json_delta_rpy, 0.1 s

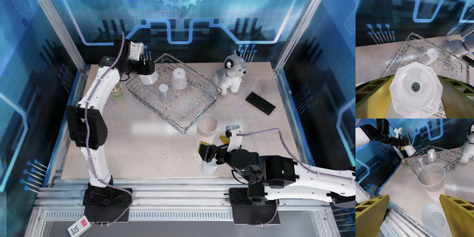R 142 -112 266, 75 56 -36, 41 -82 -41, 93. L 523 159 241, 62 -38 -69, -31 -92 24, 72. Camera -173 3 961, 51 1 -86, 0 -100 -1

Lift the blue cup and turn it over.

{"right": {"position": {"x": 0.4, "y": 1.1, "z": -11.1}, "rotation": {"roll": -2.8, "pitch": -1.0, "yaw": 0.7}}, "left": {"position": {"x": 6.7, "y": 0.3, "z": -3.2}, "rotation": {"roll": 1.9, "pitch": -1.4, "yaw": -1.0}, "grip": 0.58}}
